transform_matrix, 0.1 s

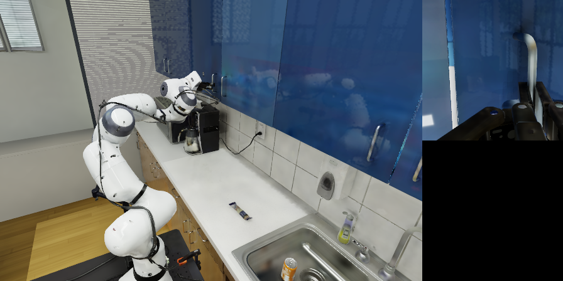R 543 574 665, 92 37 -10, -37 93 0, 7. Camera -70 -620 941, 41 81 -42, 89 -45 0
matrix: -0.087 -0.371 0.924 0.543 -0.038 0.929 0.369 0.574 -0.995 -0.003 -0.095 0.665; gripper: 0.007

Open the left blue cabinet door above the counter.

matrix: -0.083 -0.367 0.927 0.540 -0.036 0.930 0.365 0.574 -0.996 -0.003 -0.090 0.668; gripper: 0.000
